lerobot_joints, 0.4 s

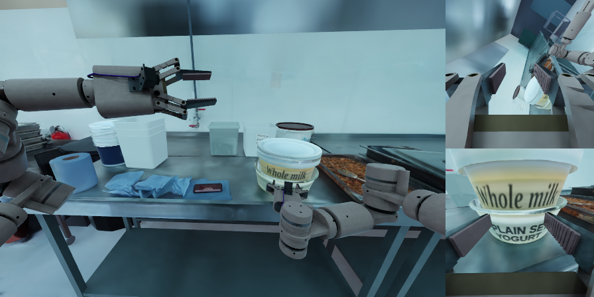R joints -11 81 11 -102 -5 123 91, 598 -258 101, 94 -33 -12, -33 -94 1, 81. L joints -11 67 -52 -111 -61 56 16, 378 32 466, 30 -95 4, -43 -18 -88, 50. Torso joints 0. Base. Head 0 19. Camera 44 1 452, 94 1 -33, 0 -100 -1
{"right_j1.pos": -11.4, "right_j2.pos": 81.1, "right_j3.pos": 11.1, "right_j4.pos": -101.7, "right_j5.pos": -5.1, "right_j6.pos": 123.5, "right_j7.pos": 91.3, "right_grip.pos": 100, "left_j1.pos": -11.2, "left_j2.pos": 66.9, "left_j3.pos": -52.5, "left_j4.pos": -111.5, "left_j5.pos": -60.8, "left_j6.pos": 56.1, "left_j7.pos": 16.4, "left_grip.pos": 61, "t1.pos": 0.1, "forward.pos": 0.0, "left.pos": 0.0, "turn_left.pos": 0.0, "pan.pos": 0.0, "tilt.pos": 18.9}

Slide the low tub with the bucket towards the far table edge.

{"right_j1.pos": -11.4, "right_j2.pos": 81.1, "right_j3.pos": 11.1, "right_j4.pos": -101.7, "right_j5.pos": -5.1, "right_j6.pos": 123.5, "right_j7.pos": 91.3, "right_grip.pos": 100, "left_j1.pos": -11.2, "left_j2.pos": 66.9, "left_j3.pos": -52.5, "left_j4.pos": -111.5, "left_j5.pos": -60.8, "left_j6.pos": 56.1, "left_j7.pos": 16.4, "left_grip.pos": 61, "t1.pos": 0.1, "forward.pos": 12.6, "left.pos": -4.1, "turn_left.pos": 0.0, "pan.pos": 0.0, "tilt.pos": 18.9}
